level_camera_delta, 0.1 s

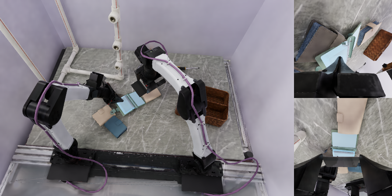R 2 771 552, 2 97 24, 57 19 -80, 85. L -129 862 514, 58 73 36, 62 -68 39, 0. Camera 910, 2 85 52, 100 -2 0

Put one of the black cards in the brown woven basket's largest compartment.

R528504497504472496493 L496505496498500502500
